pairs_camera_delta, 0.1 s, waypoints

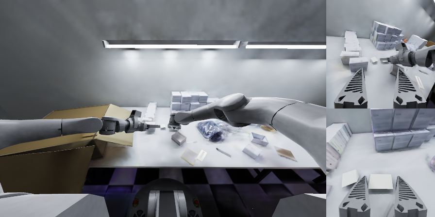R 110 188 926, 10 34 93, 99 8 -14, 108. L -83 135 727, 53 17 83, 84 -1 -54, 118. Base. Camera 654, 0 -86 -50

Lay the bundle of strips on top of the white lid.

R: position x=-2 y=-6 z=+6 rotation rx=+0.3 ry=-0.2 rz=+0.0 grip=+1 | L: position x=+0 y=+1 z=+0 rotation rx=-0.3 ry=+0.3 rz=-0.2 grip=+2 | base forward=-1 left=+0 turn_left=+0.0
